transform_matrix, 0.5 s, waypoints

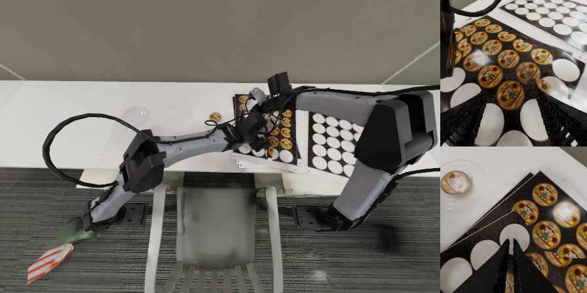R 477 -161 49, 40 41 -82, 72 -70 -1, 9. L 334 -187 53, 38 -67 -64, -87 -49 0, 79. Camera 53 2 562, 40 0 -91, 1 -100 0
right matrix: 0.575 0.717 0.395 0.477 0.586 -0.697 0.413 -0.161 0.571 -0.006 -0.821 0.049; gripper: 0.009
left matrix: 0.313 -0.872 0.376 0.334 -0.561 -0.490 -0.667 -0.187 0.766 -0.002 -0.643 0.053; gripper: 0.079

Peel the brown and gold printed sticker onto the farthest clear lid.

right matrix: 0.576 0.715 0.397 0.477 0.584 -0.699 0.412 -0.162 0.572 -0.005 -0.820 0.019
left matrix: 0.321 -0.872 0.371 0.339 -0.575 -0.490 -0.655 -0.185 0.753 -0.003 -0.658 0.017; gripper: 0.080
